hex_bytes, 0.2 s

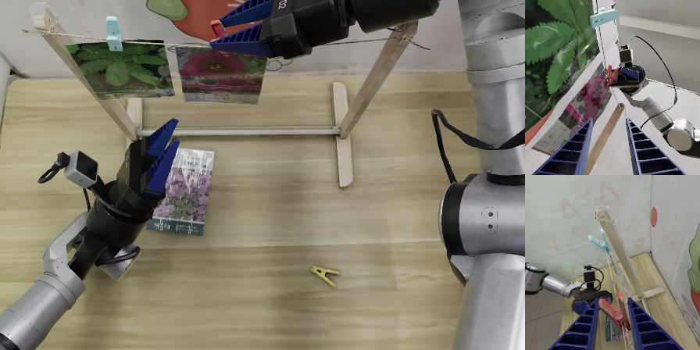R -48 506 279, -92 40 -2, 13 34 93, 34. L -126 640 199, 50 -71 50, 16 -49 -86, 41. Camera 954, 0 98 21, 100 0 0

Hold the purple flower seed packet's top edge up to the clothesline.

7ED7F17FF7F57F5804A878088437F582083480398A
